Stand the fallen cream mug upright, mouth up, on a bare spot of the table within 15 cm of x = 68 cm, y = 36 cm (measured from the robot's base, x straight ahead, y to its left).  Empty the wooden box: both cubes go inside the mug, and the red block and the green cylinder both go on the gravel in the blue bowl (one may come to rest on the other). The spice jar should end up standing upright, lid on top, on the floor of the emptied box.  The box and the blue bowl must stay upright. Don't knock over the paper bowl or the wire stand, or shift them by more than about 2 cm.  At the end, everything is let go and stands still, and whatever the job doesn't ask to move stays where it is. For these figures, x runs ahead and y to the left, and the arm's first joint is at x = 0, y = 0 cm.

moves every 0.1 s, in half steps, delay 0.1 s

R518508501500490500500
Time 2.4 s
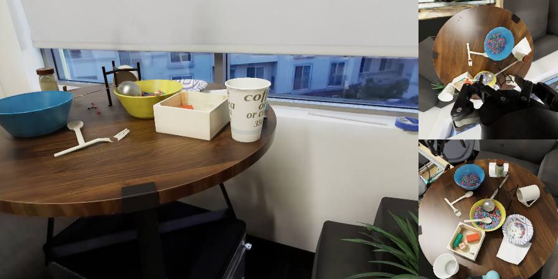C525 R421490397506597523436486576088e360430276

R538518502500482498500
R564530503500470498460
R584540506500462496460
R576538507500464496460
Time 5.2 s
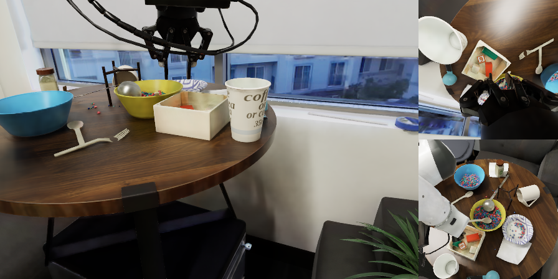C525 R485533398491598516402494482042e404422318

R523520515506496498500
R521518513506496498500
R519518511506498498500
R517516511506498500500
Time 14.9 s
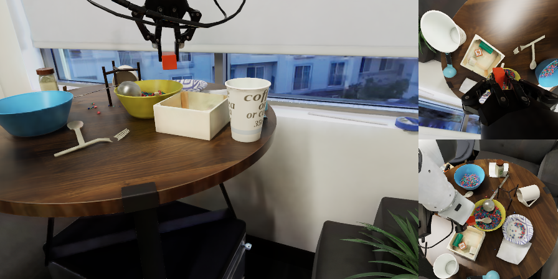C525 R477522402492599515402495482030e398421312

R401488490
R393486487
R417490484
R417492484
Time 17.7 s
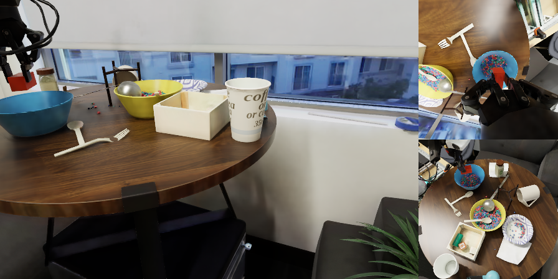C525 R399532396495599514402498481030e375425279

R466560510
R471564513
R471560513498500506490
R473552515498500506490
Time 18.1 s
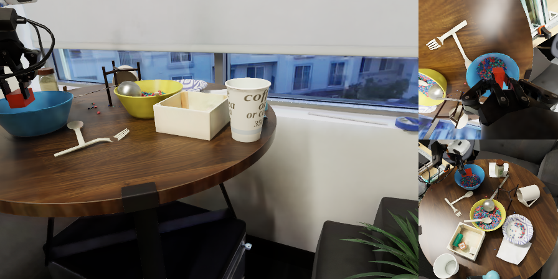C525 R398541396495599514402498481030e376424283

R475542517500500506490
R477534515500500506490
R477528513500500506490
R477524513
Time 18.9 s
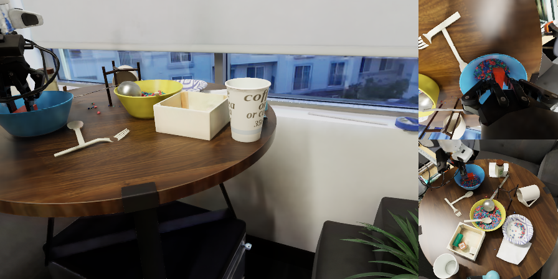C525 R397549397495599514402498481030e379422291

R478512509
R478508509
R478504509
R480500509
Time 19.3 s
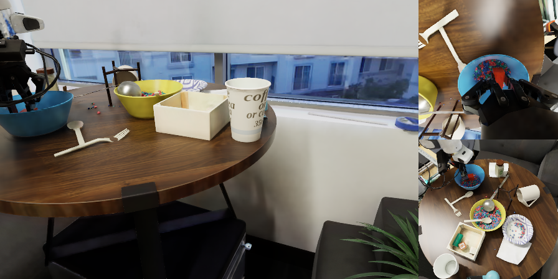C525 R397550397495599514402498481030e379421292

R480500509
R480500509
R482500509
R490500506
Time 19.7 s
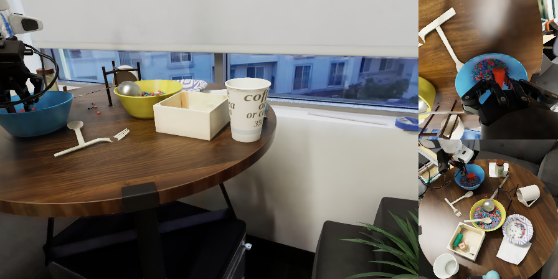C525 R395550397494599514402497481030e380421292

R496498506
R500498504
R502498504
hold
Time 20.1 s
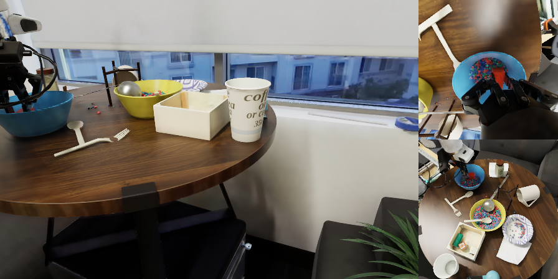C525 R394550398493599514402496481030e380421293

hold
hold
hold
hold
R500500498500500500514
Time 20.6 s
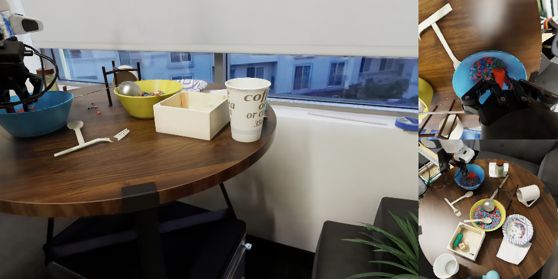C525 R394550398493599514402496481030e380421293

R500500498500500500510
R500500498500500500510
hold
hold
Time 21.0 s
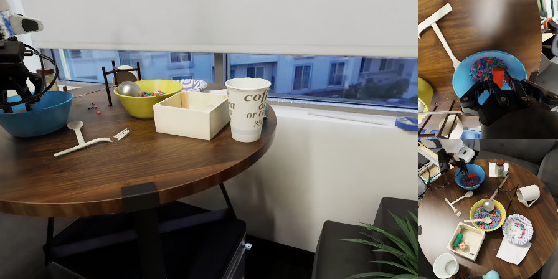C525 R394550398493599514402496481040e380421292

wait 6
R502474494
R506448490
R524408489
R544376488
R573366487500500496500
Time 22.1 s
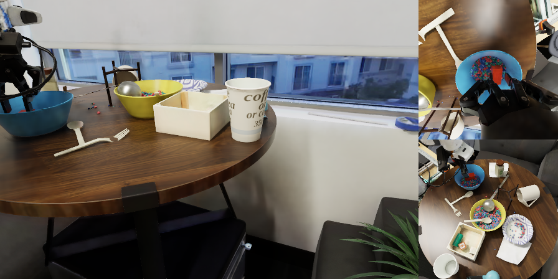C525 R395539398490598515402493482040e379423286

R599368482498502494500
R611396479494506492500
R613424481492508492500
R611446483490510492500
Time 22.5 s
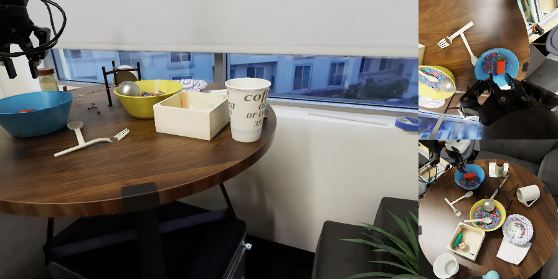C525 R409523397491598516401493486040e376425279

R611468483488512493531
R615480485486514493531
R618490487484516493528
R620496489484516493519
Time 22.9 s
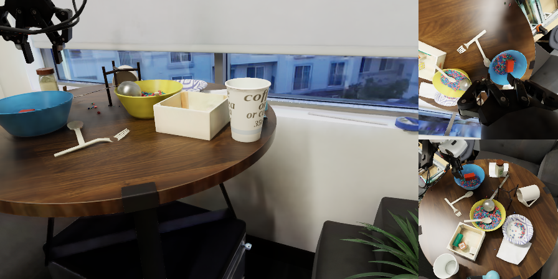C525 R423520395493599514400494495067e376424283

R622500489484518495509
R622500489482518495500
R592502490484514495500
R592500490484514495500
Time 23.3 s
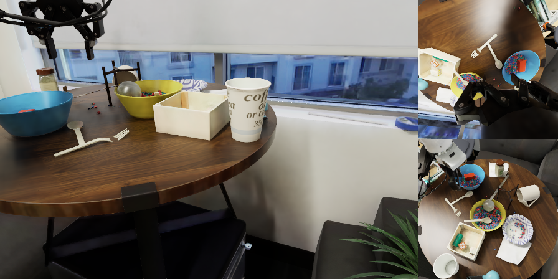C525 R435520395495599511400494502071e379422289

R596500490484516495500
R610498487484520493500
R587500486486516495500
R590500488484518495500
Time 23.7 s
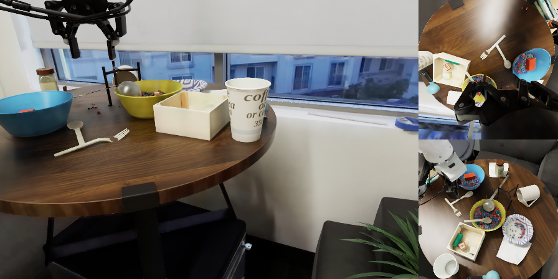C525 R447520394496600508401495509071e382421295

R595500486484520495500
R609498485484522495500
R587500486486518495500
R591502486484518495500
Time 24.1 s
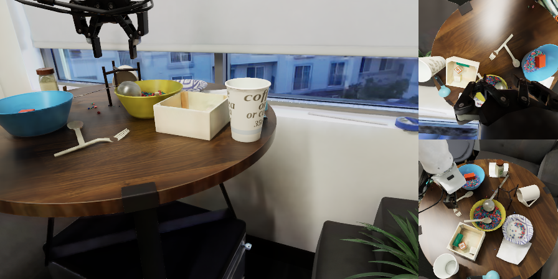C525 R458520393497600505402496517071e387420301

R595502486482520495500
R607502485482522495500
R587502486484518495500
R589514486484518495500
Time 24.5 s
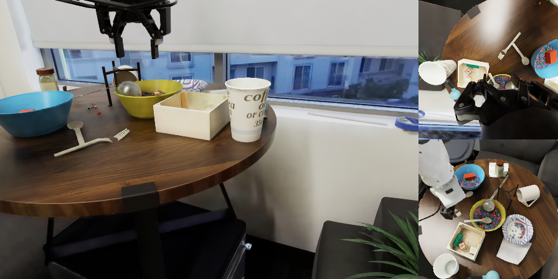C525 R470520393498600501403498525071e393420308

R591526486484518495500
R599534486484520495500
R595552486486518495500
R584560488488514495500
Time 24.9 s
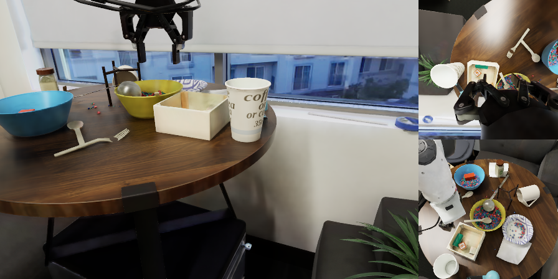C525 R480526391497600497405498532071e399421315

R572562491490510494500
R562556493492508494500
R552540494492506492500
R544532494494506492500
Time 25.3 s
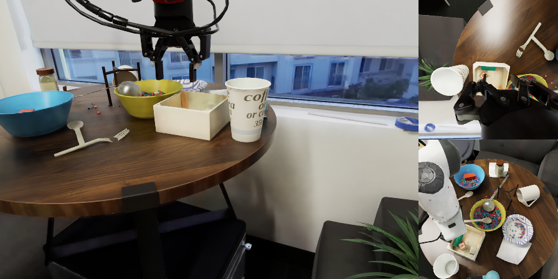C525 R486534391497600495406499535071e404423320

R538526494496504492500
R534524492496504492500
R530522491496504492500
R530522491496504494500
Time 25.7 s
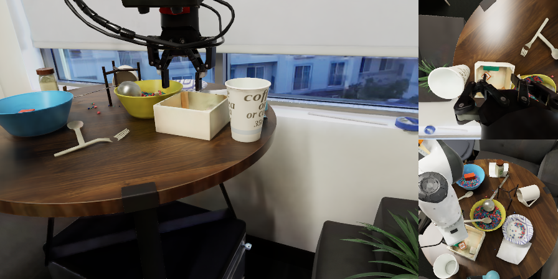C525 R487537392497600495406499535071e407424322

R528522491496504494500
R528522491496504494500
R526520491496502494500
R524514491496502494500
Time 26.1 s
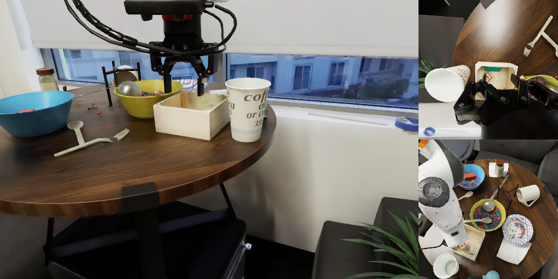C525 R488540391497600495407499536071e408424323

R524510491496502494500
R524504491496502492500
R524502491498502492500
R524502491496502492500
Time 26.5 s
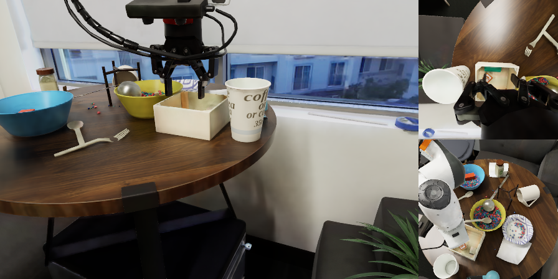C525 R488540391497600495407499536071e408424324

R522502491496502494500
R518504491496502494500
R512502497
R506502502
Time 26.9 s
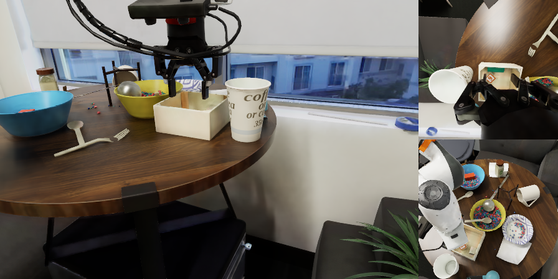C525 R491541390500600493407502536071e409425324

hold
hold
hold
hold
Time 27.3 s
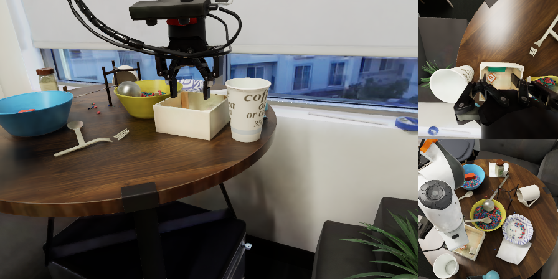C525 R491541390500600493407503536071e409425325

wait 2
R498516498500502502500
R496532500502504504500
R496542500
R496546500
R492542500
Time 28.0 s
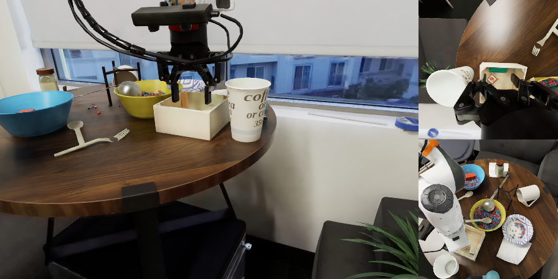C525 R492546390500600492407503537071e411426326

R490536500
R488530501
R488526501
R488520501
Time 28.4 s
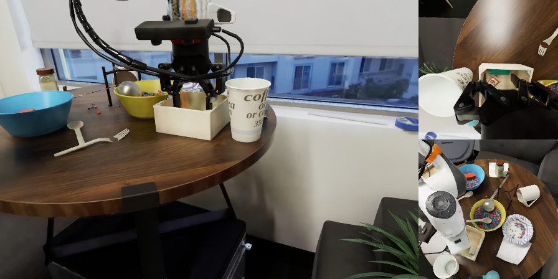C525 R492550390500600492407503537071e413427328

R488518499
R488518499
R488514501
R488516501
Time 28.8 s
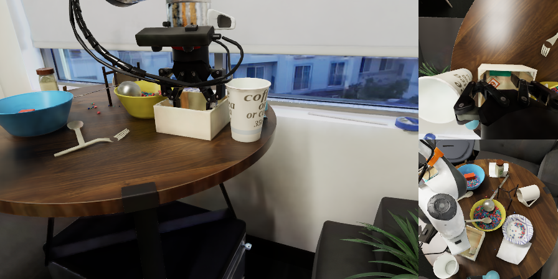C525 R492552390500600492407503537071e413427328

R488516501
R488514501
R488510501
R488506501
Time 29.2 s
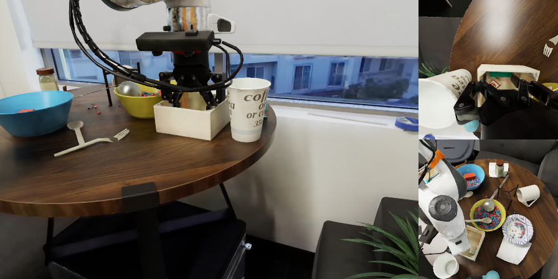C525 R492554390500600492407503537071e414428329

R488502501
R488502501
R488502501
R490500500
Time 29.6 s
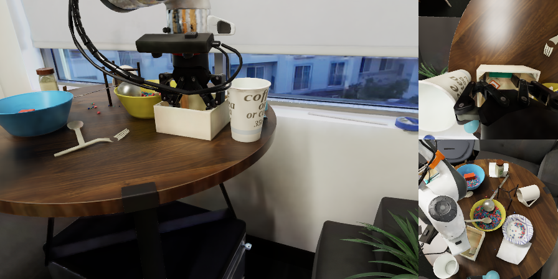C525 R491555390499600493408502538071e414428329

R492498498
R494496496
R496496496
R498496498
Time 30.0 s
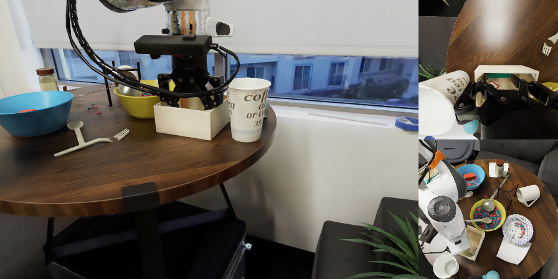C525 R491555390498600493408501539071e414427329

R500496500
R502496500
hold
hold
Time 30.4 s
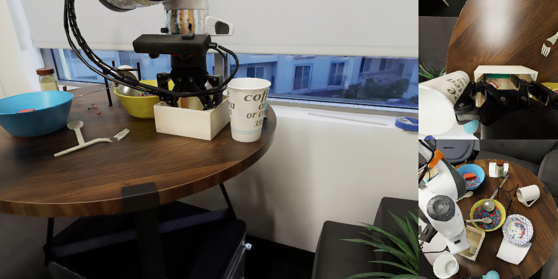C525 R490554390499600494408501539071e413427328

hold
hold
R500500500498500500460
R500500500498500500460
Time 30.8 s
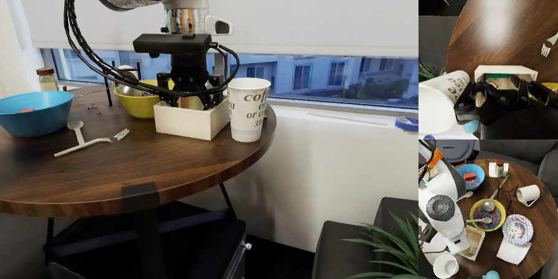C525 R491554390499600494408501538064e413427328

R500500500498500500460
R500500500498500500460
R500500500498500500460
R500500500498500500460
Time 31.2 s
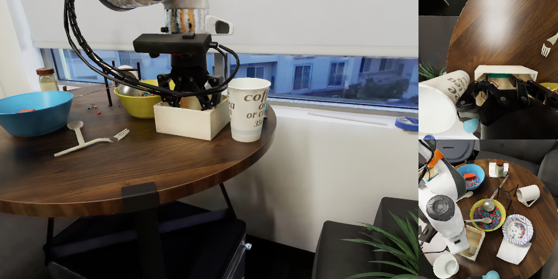C525 R491554390499600494408501538061e413427328

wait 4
R500478500
R500456502
R502422504
R502396504
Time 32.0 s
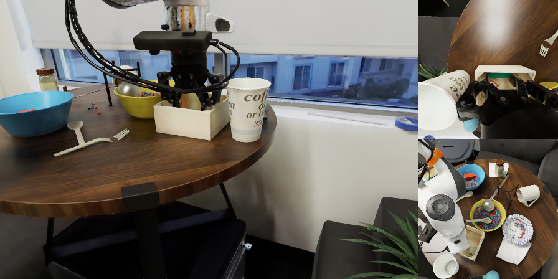C525 R491551390498600493408501538061e412426327

R488372505
R476360503
R454364504
R438374505
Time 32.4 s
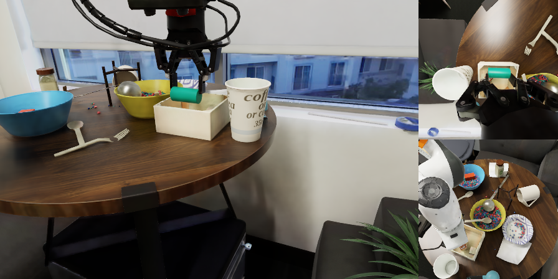C525 R488532391497600494407500537061e406424322

R450418502
R468456499
R488486495
R498504492
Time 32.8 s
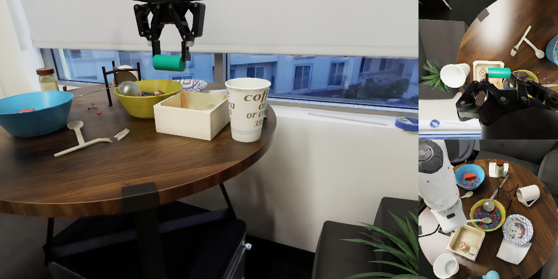C525 R482521392498600494407500536061e400421317

R500508492
R500504494
hold
hold
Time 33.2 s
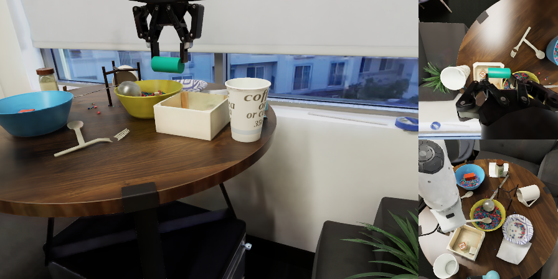C525 R482522391498600493408501538061e400421316

hold
hold
hold
hold
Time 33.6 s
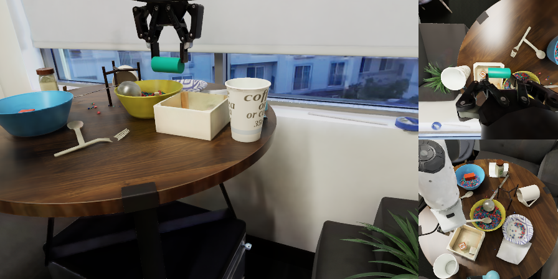C525 R482522391498600493408501538061e400421316

hold
hold
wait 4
R474496505502506500490
R448492508500512500490
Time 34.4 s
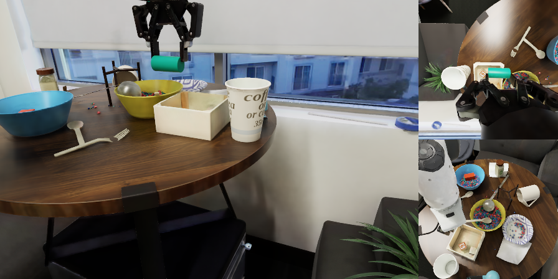C525 R482521392498600493408501539061e399421316

R421490514500522500490
R401492514500528500490
R392492511500532500490
R390496507500536500490
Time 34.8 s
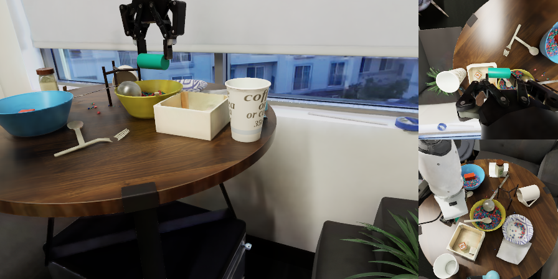C525 R471520395499600493413503549061e395420313

R390496505500538502490
R398498505500538504490
R396500507500538504490
R394500507500540506490
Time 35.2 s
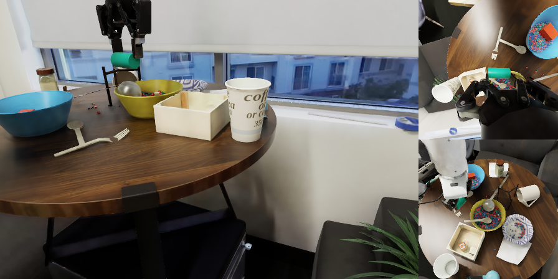C525 R457520397500600492424505564061e389420308

R396500507500538506490
R394498507500538506490
R392498507500540506490
R396498507498538506490
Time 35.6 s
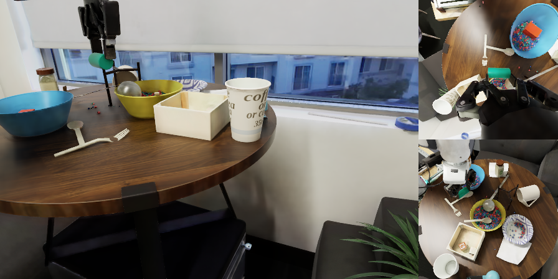C525 R442520399500600493439506579061e384420305

R394498507498538506490
R392500507498540506490
R396500507498538506490
R396510507498536506490
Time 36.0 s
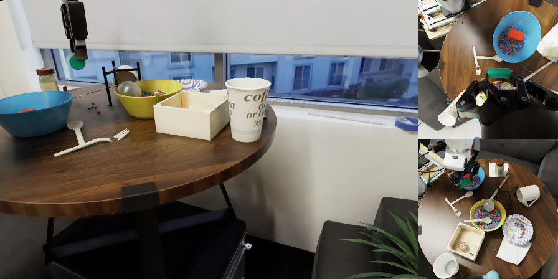C525 R428520401499600492455506589061e380420302

R396520507498536506490
R394528509498536508490
R422522505500526506490
R436540509502518506490
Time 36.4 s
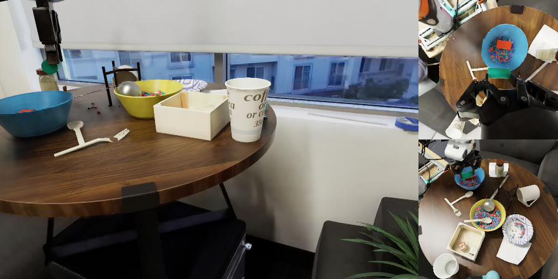C525 R416523402498600491467508594061e378421301

R444558511502516506490
R440576511502514506490
R450562510502510508490
R460570510502508508490
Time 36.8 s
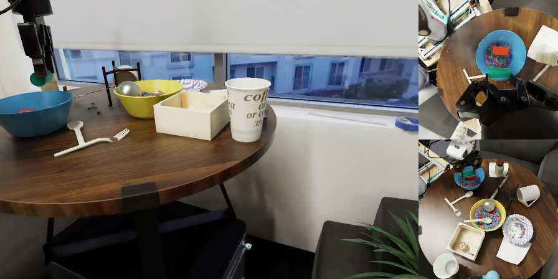C525 R410531402499600492473508596061e377421301

R472570509502506508490
R476572509500504508490
R476566509500504508490
R478558509500504508490
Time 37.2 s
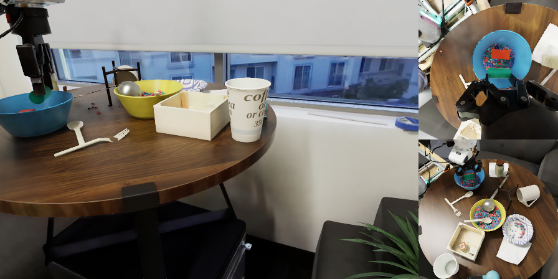C525 R408541402498600492474507596061e379420305

R482548509500504508490
R484542509500502508490
R484534509500502508490
R484530509500502506490
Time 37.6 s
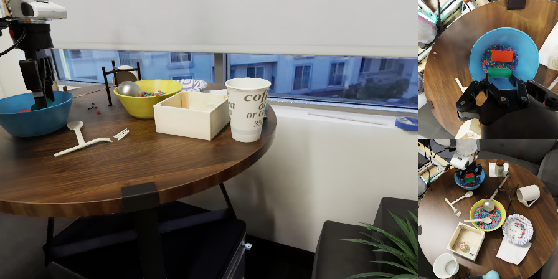C525 R408546402498600492474507596061e381420308

R484526509500502506490
R486524509500502506490
R488526509500504506490
R488526509500504506490
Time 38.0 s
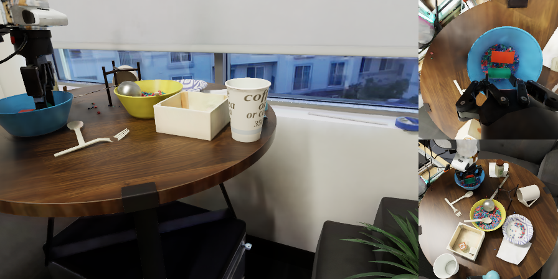C525 R407549402497600492474507596061e382420309

R488520509500504506490
R488516507500502506490
R490510508
R490508508
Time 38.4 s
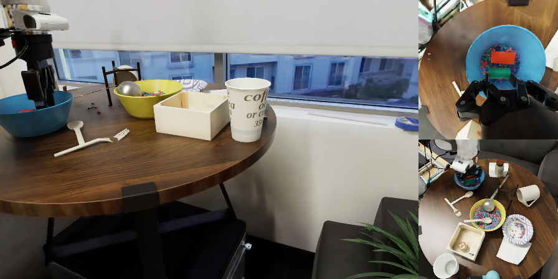C525 R407550402497600492474507596061e382420310

R490508508
R490508508
R490508508
R492506506
R496504504
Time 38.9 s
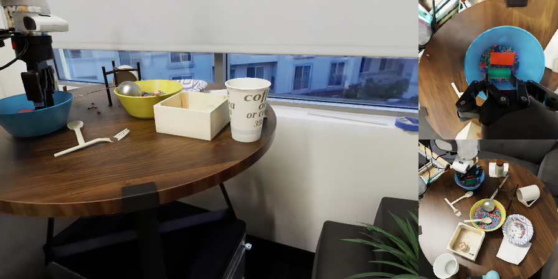C525 R406551403496600493475506597061e383420311

R498504502
hold
hold
hold
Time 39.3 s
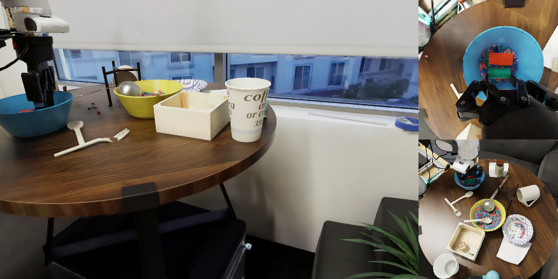C525 R406552403495600492476506597061e383420311

hold
R504494502
R504494500
R502494500
